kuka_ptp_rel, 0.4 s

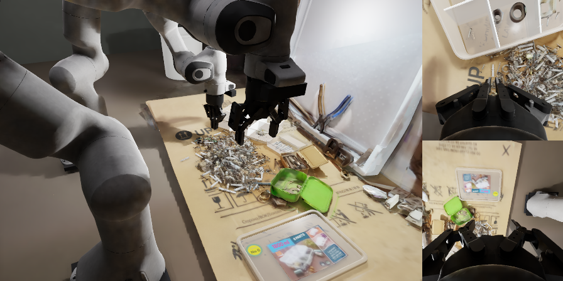R joints 0 -39 0 -153 0 112 45, 329 -303 302, -3 1 -100, -100 1 3, 85. L joints -37 15 23 -140 -13 154 -59, 472 199 58, 0 0 -100, 19 -98 0, 11. Camera -20 -766 647, 38 76 -53, 90 -44 0

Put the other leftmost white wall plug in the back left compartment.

L: PTP_REL {A1 1.73, A2 2.98, A3 -0.44, A4 3.98, A5 -1.62, A6 -1.14, A7 2.15}
L: GRIP(16.9)
